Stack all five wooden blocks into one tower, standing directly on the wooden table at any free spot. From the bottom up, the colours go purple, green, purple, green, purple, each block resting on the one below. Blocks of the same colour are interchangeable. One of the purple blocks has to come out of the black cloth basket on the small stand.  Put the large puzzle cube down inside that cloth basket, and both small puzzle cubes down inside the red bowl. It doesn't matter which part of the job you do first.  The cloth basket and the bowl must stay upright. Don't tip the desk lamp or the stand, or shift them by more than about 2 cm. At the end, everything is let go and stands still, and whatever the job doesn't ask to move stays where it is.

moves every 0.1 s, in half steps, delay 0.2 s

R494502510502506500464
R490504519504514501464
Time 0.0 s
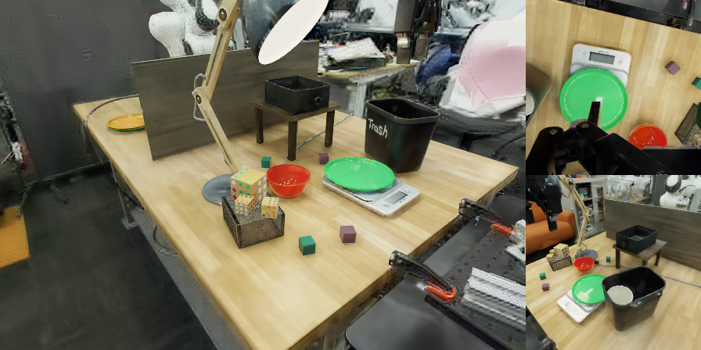C529 R568528399503599490434494425087e634429312

R479528533507528503468
R471552545511538502478
R474556539509534502488
R475572534508538500500
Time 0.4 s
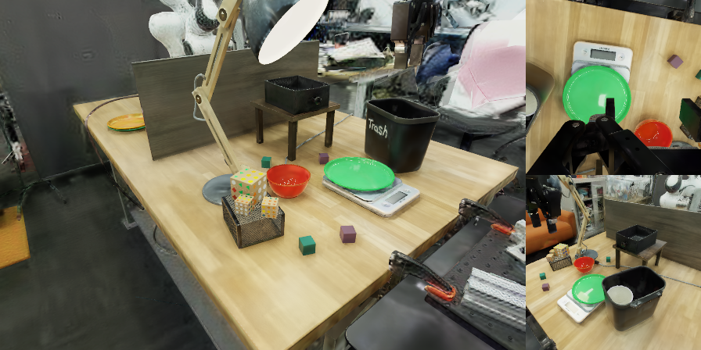C529 R567529401502600492429495430058e633428313

R472580533509544502500
R477564524509536502500
R476568522509540504500
R474572520511544506500
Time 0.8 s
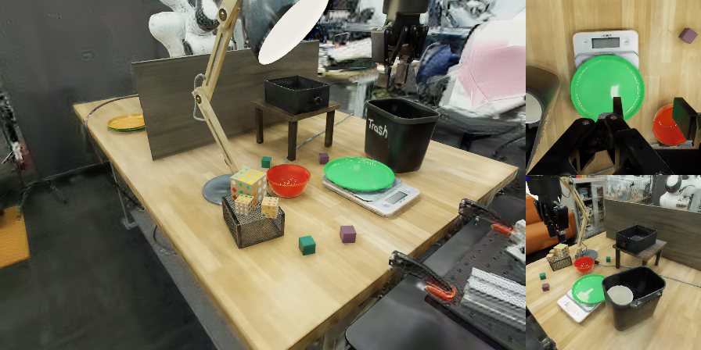C529 R563539406500600496417498444051e627426319

R471580519511550506500
R472586514512554508500
R471584508510554508500
R473580506510556510500
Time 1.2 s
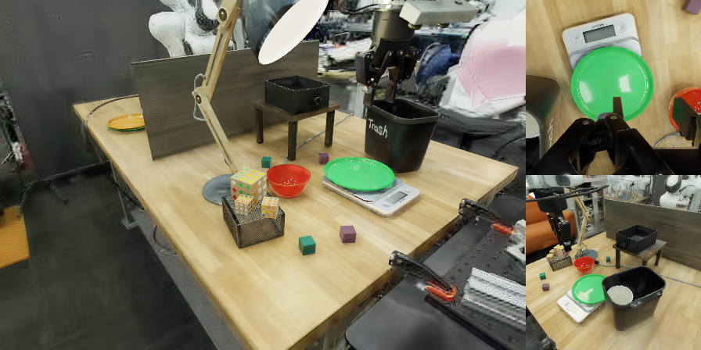C529 R559549409498600502407499462051e621425324

R473574500508556510500
R474570495509556512500
R475564491507556513500
R475562487507556515500
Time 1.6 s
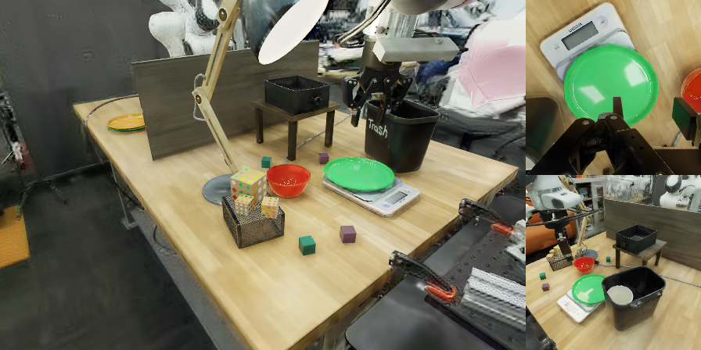C529 R555561410496600508401497488051e614424331

R476556485505554515500
R475552481503554516500
R475548479502554516500
R474544477500554518500
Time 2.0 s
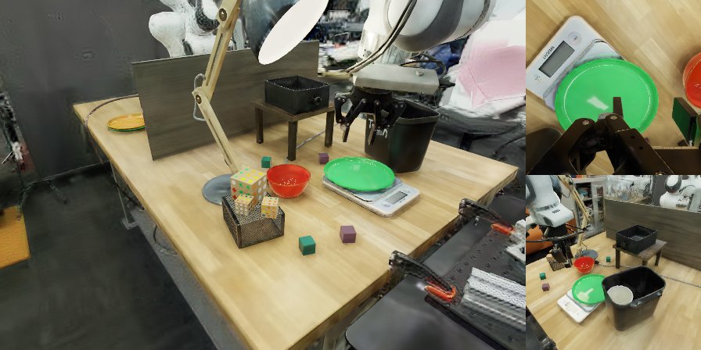C529 R550570408491599513402490515051e608425337

R474540473500552518500
R473538471498552519500
R472534467496552519500
R470532466492552520500
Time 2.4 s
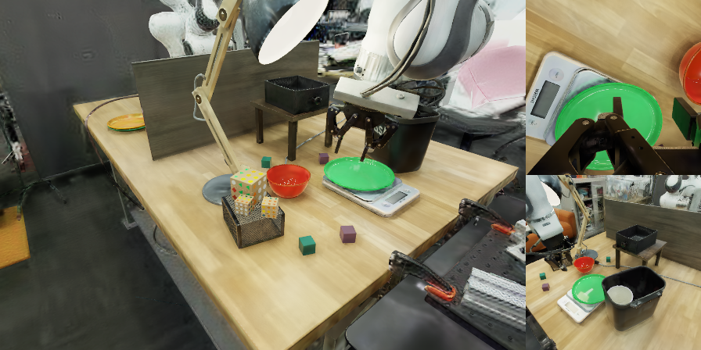C529 R546576404487598516410481540051e603426343

R467528462490552521500
R465524461490550521500
R462520457488550521500
R462516457488550521500
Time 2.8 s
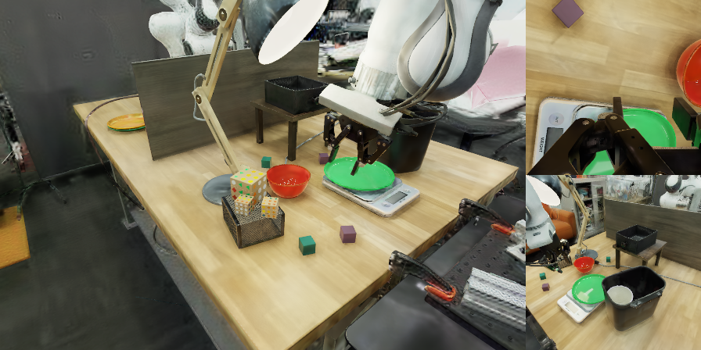C529 R541580399481597516426476562051e600428349

R460512458486552521500
R460508458484552522500
R456504459482550522500
R456502460482550520500
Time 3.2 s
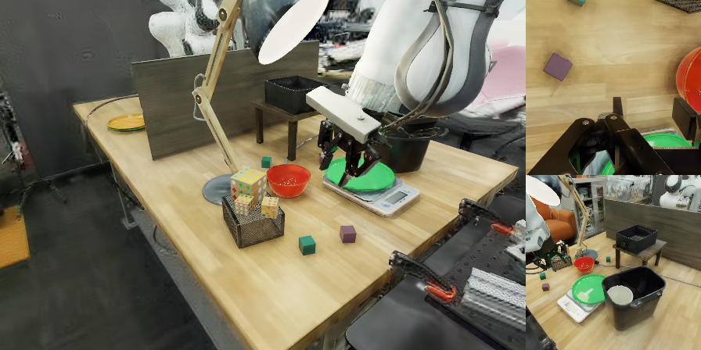C529 R535583393475596515446474580051e596429351

R455498463480550521500
R451494462480550521500
R445488463478550521500
R439486464476550522500
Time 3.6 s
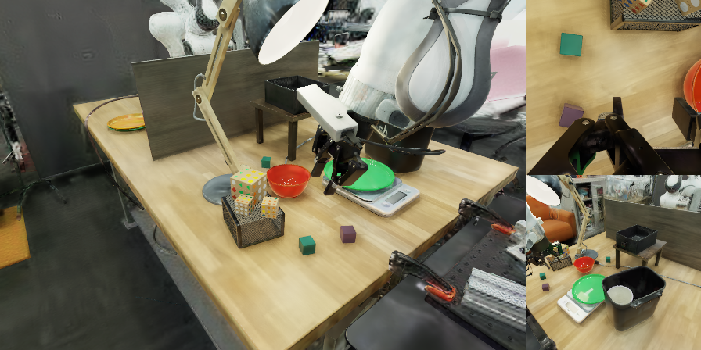C529 R528583386469594513469477592051e594430353

R436482469476548522500
R437482473478546519500
R447484481481538515500
R453486484484530512500
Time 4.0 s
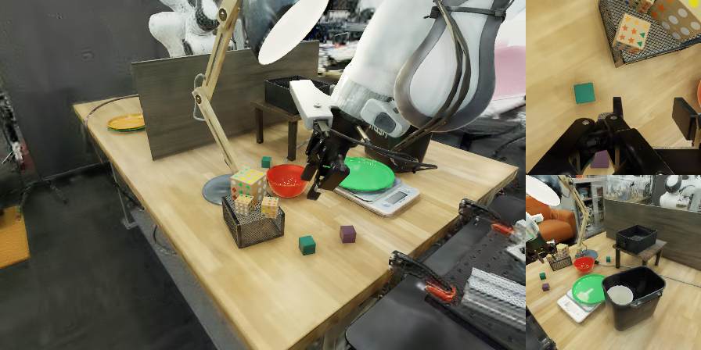C529 R520581380463592510492486599051e593431355

R459488489486526511500
R465490491488522511500
R470490492490520508500
R476492495492516508500
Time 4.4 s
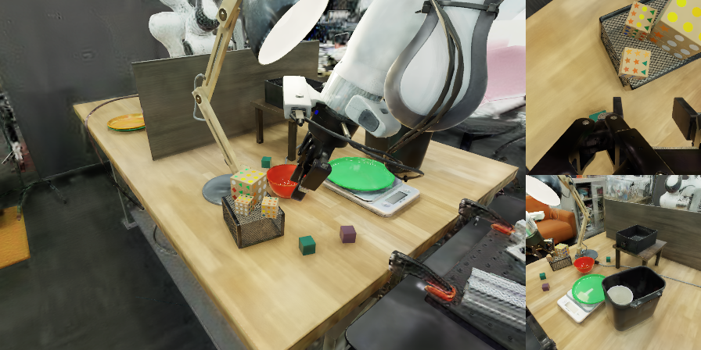C529 R513579377460591509506493600051e592432355

R477496497493514506500e497508521
R477500499493512506500
R475502497495510505500
R473504500495508505500
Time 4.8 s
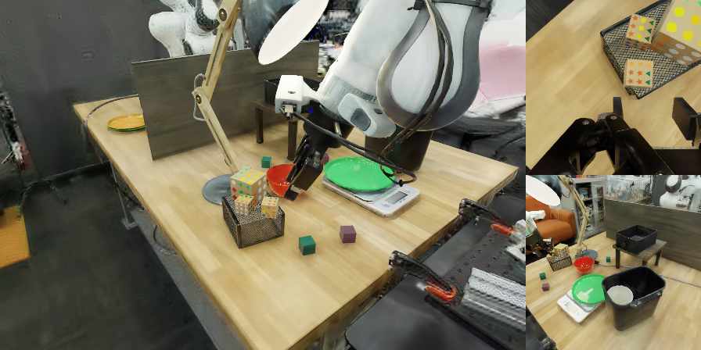C529 R511578375458591508514497599051e592432356

R480504502497506505500
R484502502
R488500501
R490498502
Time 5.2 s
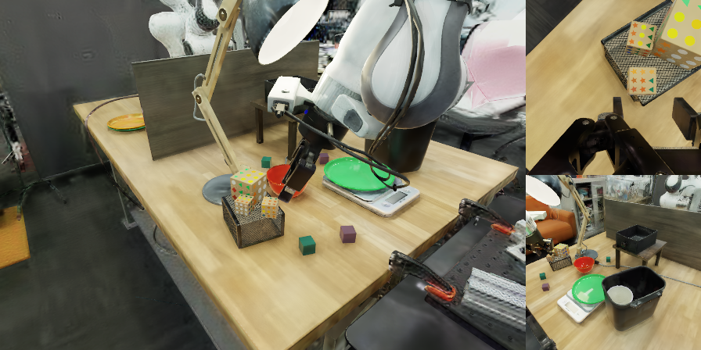C529 R509579375458590508519500598051e591433358

R490498502
R491496504
R492498502
R494498499
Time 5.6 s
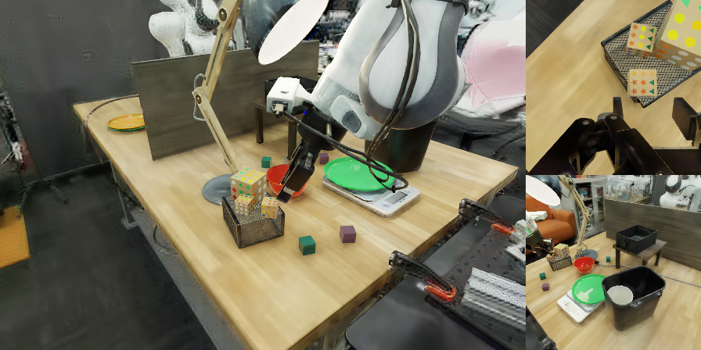C529 R508579375457590508519501598051e590434359

hold
hold
hold
hold
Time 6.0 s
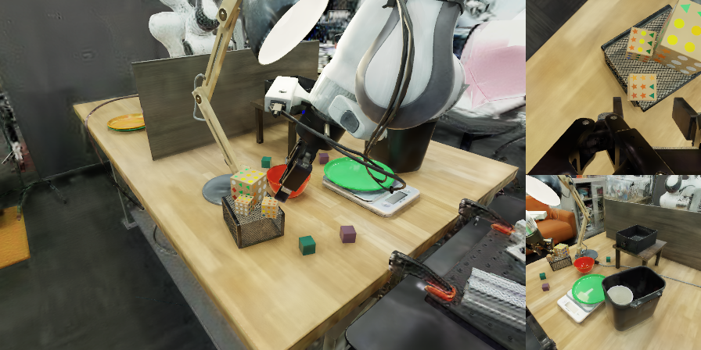C529 R507579375456590508519500598051e590434360

hold
R498506502
R495510503
R493514504
R493518506
R492520508500498500500
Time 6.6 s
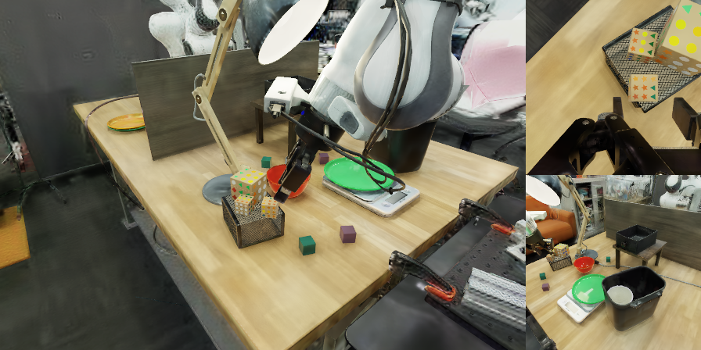C529 R507579375456590508519500598051e589434360

R493518508
R492520508
R492520508
R492520508
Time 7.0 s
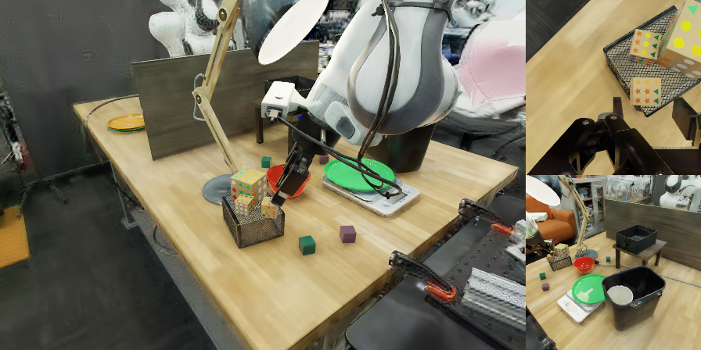C529 R506581375456590508518500598051e587436362

R492520508
R492520508
R493520508
R493520508
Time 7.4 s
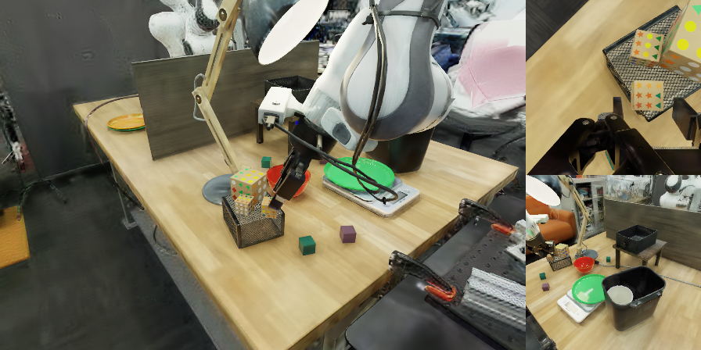C529 R504584375456589507518501598051e585438364

R492520508
R493518508
R492518508
R492520508
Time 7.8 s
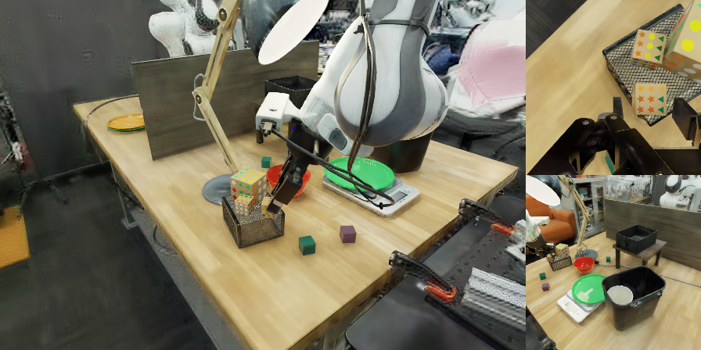C529 R503586375456590507518501598051e582440366

R493518508
R493516508
R496512509
R498508509
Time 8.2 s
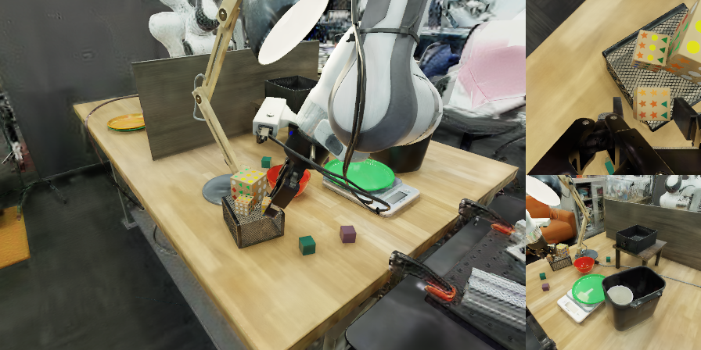C529 R502588375456590507518501598051e580442367

R500504508
R502502508
R502502508
R501502506
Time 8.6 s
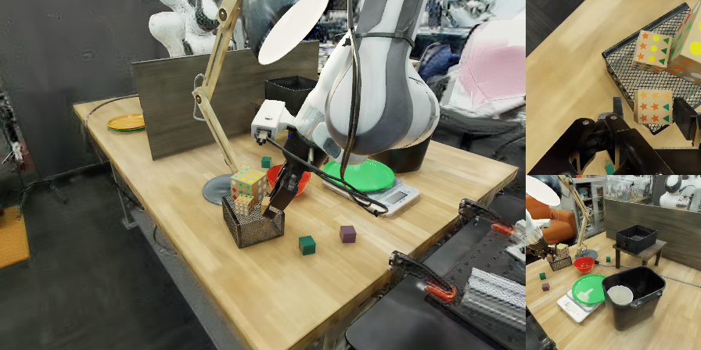C529 R502589376456590507518501598051e579443368

hold
hold
hold
hold
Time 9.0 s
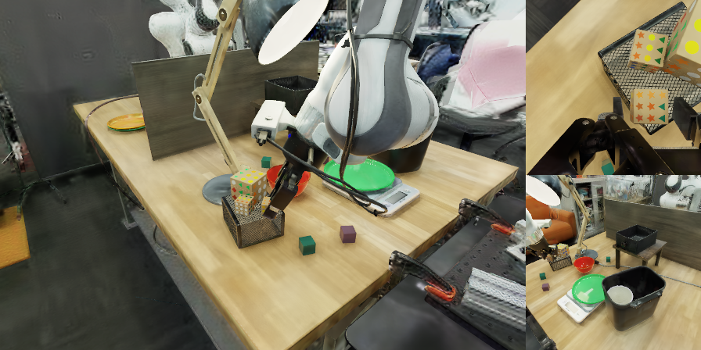C529 R502589376456590508518500598051e579443368

R500500500500498500460
R500500500500498500460
R500500500500498500460
R500500500500500500462
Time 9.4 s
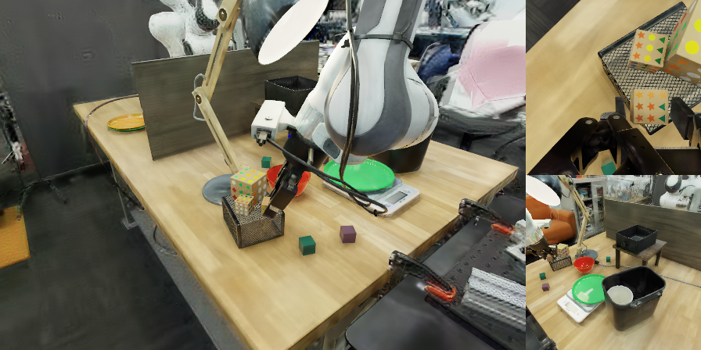C529 R502590376456590508518500598042e579443368

R500500500500500500470
R500500500500500500470
R500500500500500500470
hold
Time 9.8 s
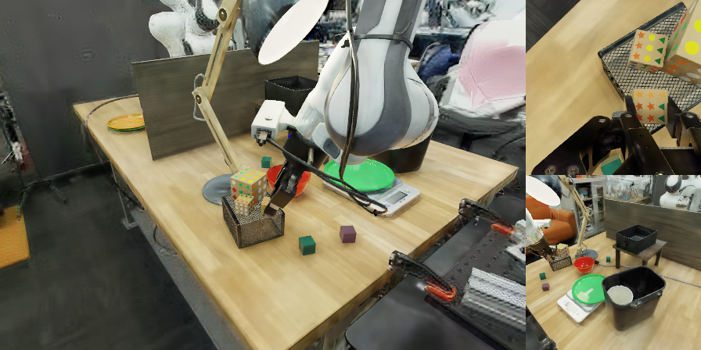C529 R502589377456590508518500598030e579443368

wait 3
R504490499
R510482498
R520468500
R531454501502498500490
R552458523502496500490
R569468544504496499490
R564480539
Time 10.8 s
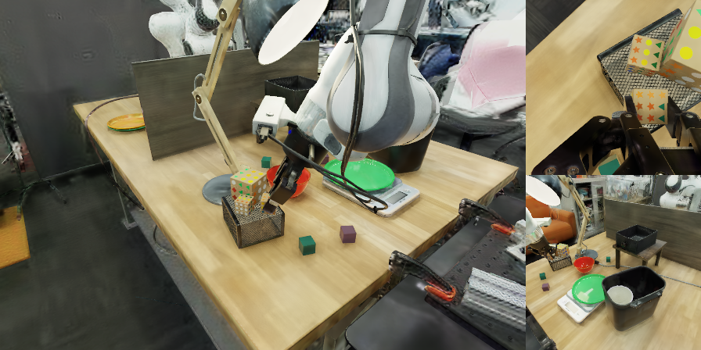C529 R502587378455589508516499599030e581442368

R558492551502496498490
R545496556502492498490
R537498557502490498490
R532500569499488496490
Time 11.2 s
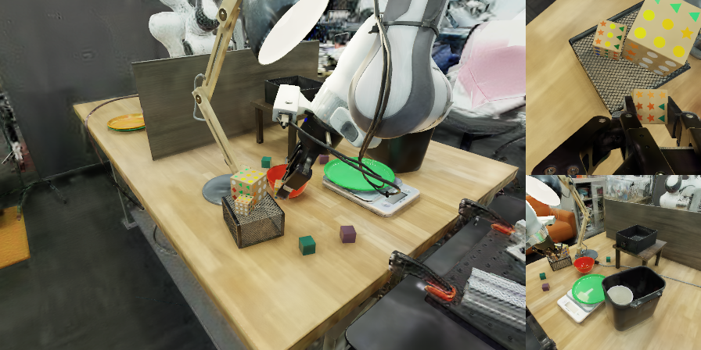C529 R509585386453588510514496599030e589440371

R521502575497486497490
R510500572496488499490
R501500578496486499490
R494502575494484499490
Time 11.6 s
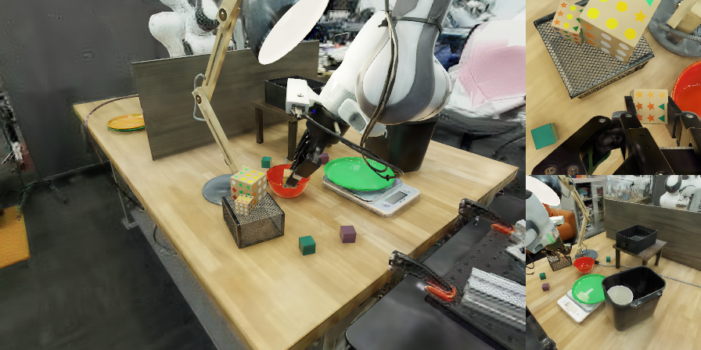C529 R514584397454588509509494599030e596440376

R489502572493482497490
R488502548494488499490
R486504540492488500490
R484506530492488500490
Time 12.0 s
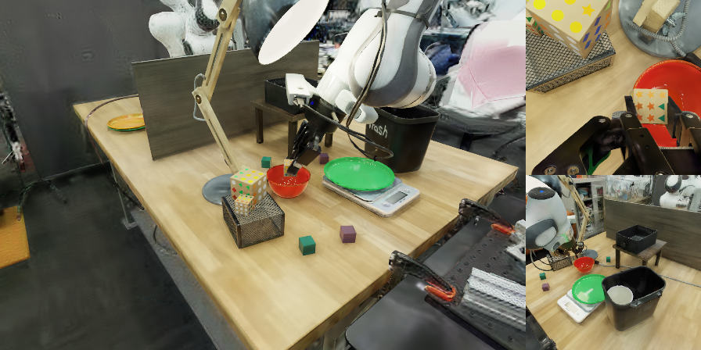C529 R514585409454589506502495600030e603443381

R486506528491488498490
R488504529494490499490
R489502523494492499490
R491506514494492499490
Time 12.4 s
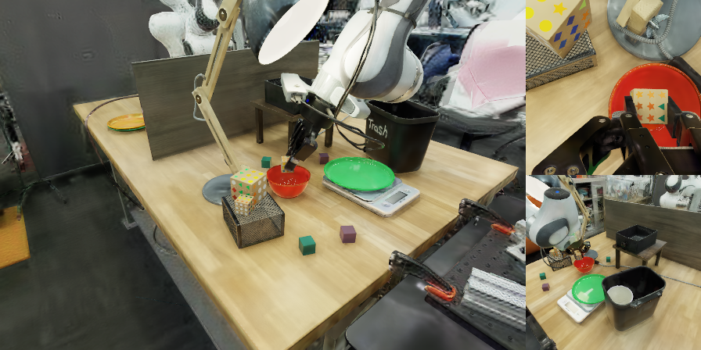C529 R513586415455589502498496600030e606445386

R493508508494492499490
R493512506494492499490
R495514507493492497490
R498514509493492497490
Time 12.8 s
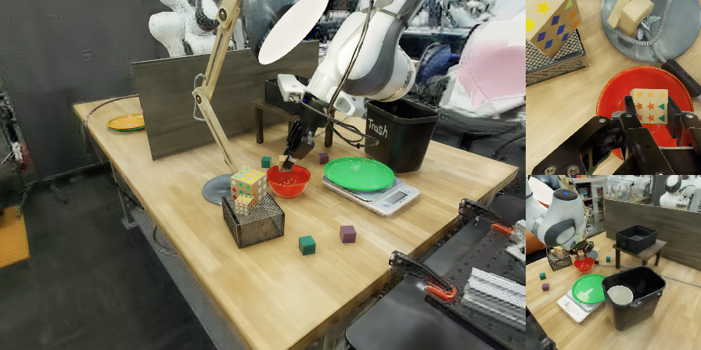C529 R512587418455589500495497600030e607448388

R500510508495494497490
R501506506
hold
hold
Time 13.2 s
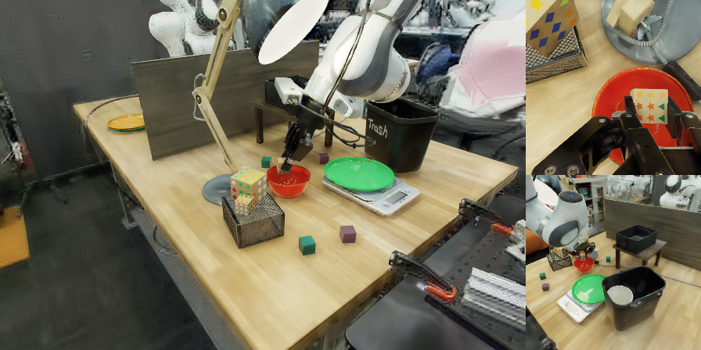C529 R511589419455589498492499600030e607450391

hold
hold
hold
R502496498
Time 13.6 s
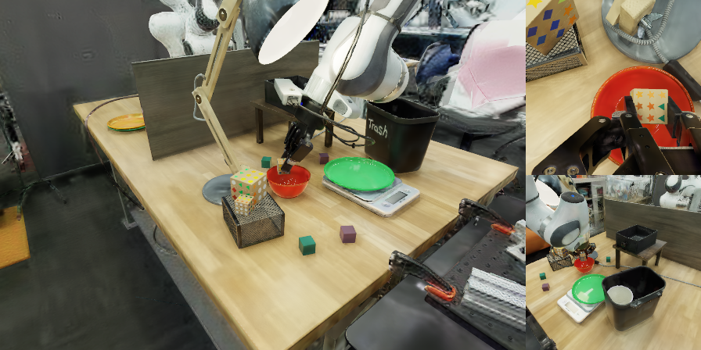C529 R511590419456590496491500600030e607450391

R499496496
R499496496
R499498496
hold
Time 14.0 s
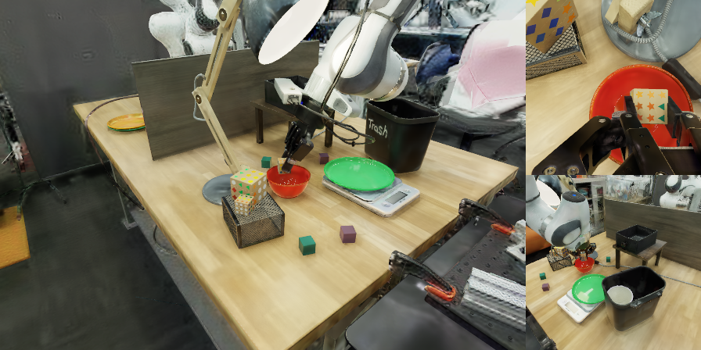C529 R512589420456590496491500600030e608450391

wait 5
R502506498
R500512498
R500516500
R500520502
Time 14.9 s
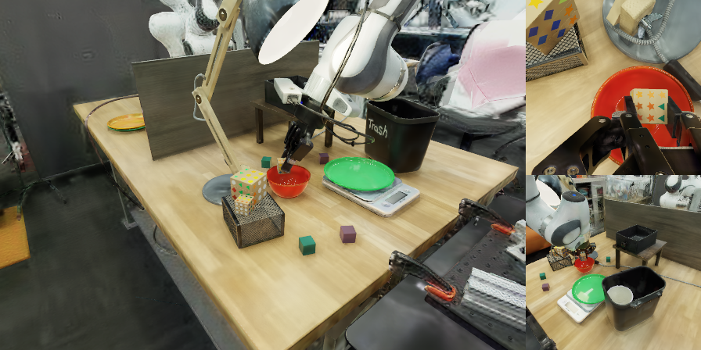C529 R511589419456590495491501600030e608450391

R499522504
R497522507
R493522508
R492522510
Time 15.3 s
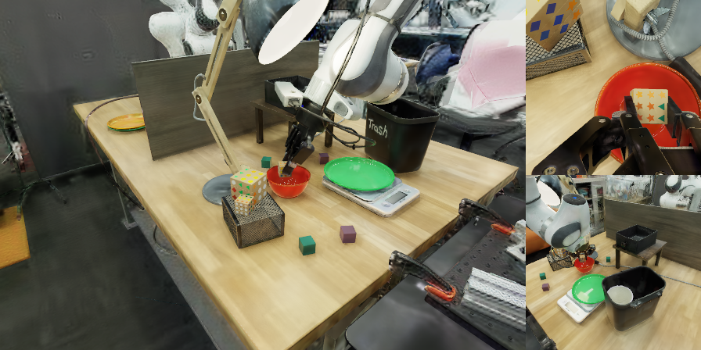C529 R512591418456590494491502600030e608452392

R488520513505502503490
R487522515507502503490
R487522517507502503490
R487522515507502503490
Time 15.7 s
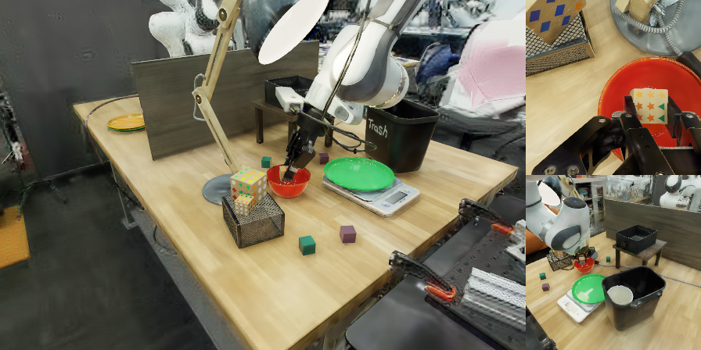C529 R513594417457590493490503599030e607453393

R487522515505502503490
R487522515505502503490
R487522517507502503490
R487522517507502503490
